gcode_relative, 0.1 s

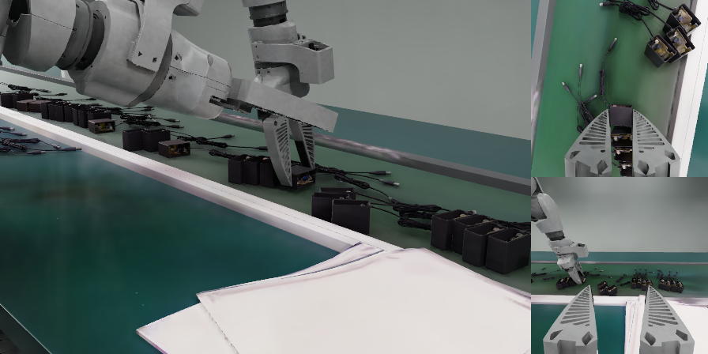R 342 -248 184, 93 3 -36, 3 -100 0, 119. L 581 -7 31, 18 -6 -98, -97 -17 -17, 49. Camera -120 -776 303, 61 74 -26, 77 -64 0

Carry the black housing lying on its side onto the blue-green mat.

T2 G91 G1 X0.1 Y0.2 Z14.5 A0.0 B0.0 C0.0 S36.4
